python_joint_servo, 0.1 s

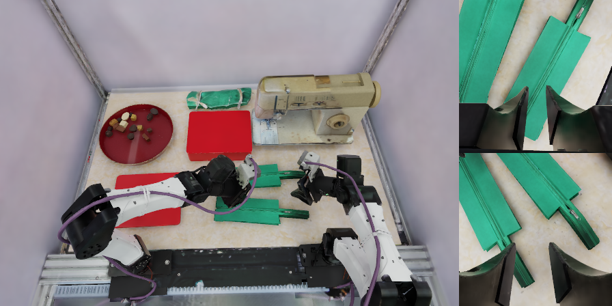R joints -2 42 28 -38 -45 -39, 191 -210 115, 46 69 -55, 81 -59 -6, 42. L joints -58 85 50 -8 13 4, 178 -34 99, 19 -72 -67, -93 -35 12, 22. Camera -168 6 954, 51 0 -86, -4 -100 -2
right.servo_j([-0.041, 0.726, 0.494, -0.661, -0.788, -0.673])
right.gripper.move(0.042)
left.servo_j([-1.008, 1.478, 0.864, -0.147, 0.225, 0.069])
left.gripper.move(0.022)

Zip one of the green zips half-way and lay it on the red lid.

right.servo_j([-0.217, 0.905, 0.547, -1.016, -1.058, -1.292])
left.servo_j([-1.059, 1.610, 0.983, -0.057, 0.364, 0.237])
